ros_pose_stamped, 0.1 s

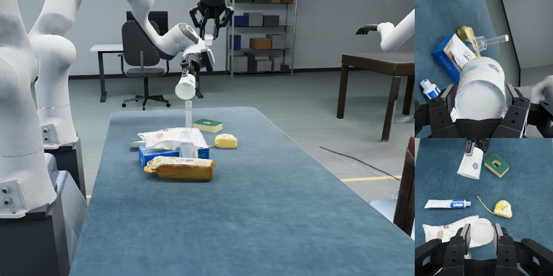R 522 -28 412, 0 47 -88, 100 0 0, 28. L 493 231 221, -26 -90 -35, -35 -25 90, 58. Camera 278 -1250 477, 18 93 -30, 98 -19 0
right_pose: {position: {x: 0.5219, y: -0.0284, z: 0.4124}, orientation: {x: -0.685, y: -0.686, z: -0.173, w: 0.172}}
right_gripper: {position: 0.0278}
left_pose: {position: {x: 0.4932, y: 0.2306, z: 0.2213}, orientation: {x: 0.791, y: -0.222, z: -0.001, w: 0.571}}
left_gripper: {position: 0.0578}

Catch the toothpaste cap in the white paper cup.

right_pose: {position: {x: 0.5220, y: -0.0282, z: 0.4123}, orientation: {x: -0.685, y: -0.686, z: -0.173, w: 0.172}}
right_gripper: {position: 0.0122}
left_pose: {position: {x: 0.5006, y: 0.1931, z: 0.2406}, orientation: {x: 0.727, y: -0.174, z: 0.004, w: 0.664}}
left_gripper: {position: 0.0576}
